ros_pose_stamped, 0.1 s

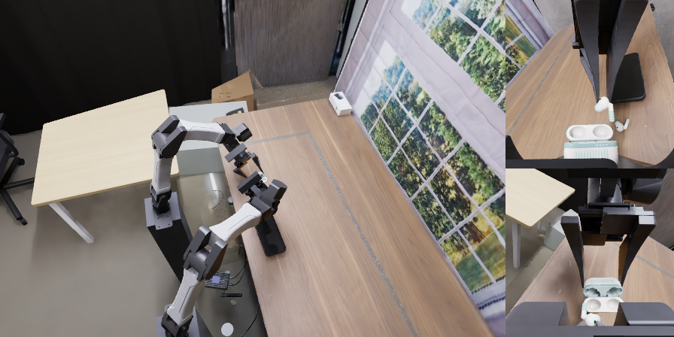R 407 151 120, -4 90 -44, 88 25 41, 11. L 417 237 100, 39 -84 -37, -88 -22 -42, 57. Camera 191 -502 1197, 16 57 -80, 96 -27 0
right_pose: {position: {x: 0.4072, y: 0.1513, z: 0.1197}, orientation: {x: -0.424, y: -0.736, z: -0.445, w: 0.284}}
right_gripper: {position: 0.0113}
left_pose: {position: {x: 0.4167, y: 0.2365, z: 0.1001}, orientation: {x: 0.576, y: -0.596, z: 0.528, w: 0.185}}
left_gripper: {position: 0.0568}

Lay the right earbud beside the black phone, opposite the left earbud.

right_pose: {position: {x: 0.4053, y: 0.1047, z: 0.1342}, orientation: {x: -0.468, y: -0.705, z: -0.455, w: 0.276}}
right_gripper: {position: 0.0075}
left_pose: {position: {x: 0.4168, y: 0.2363, z: 0.0996}, orientation: {x: 0.578, y: -0.596, z: 0.526, w: 0.185}}
left_gripper: {position: 0.0160}
